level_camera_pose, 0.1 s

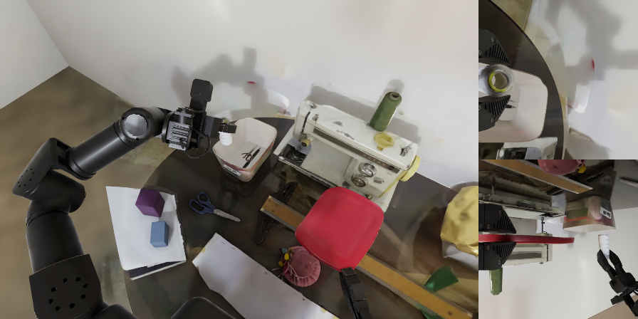R 256 717 123, -16 2 99, 0 -100 2, 11. L -56 669 558, 28 75 60, 93 -6 -37, 41. Camera 899, -1 84 54, 100 1 0
R564679281484502599500400502011 L486667389528575560593494463041

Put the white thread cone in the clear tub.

R557680286482500598501400501000 L493670389526578558592498462028
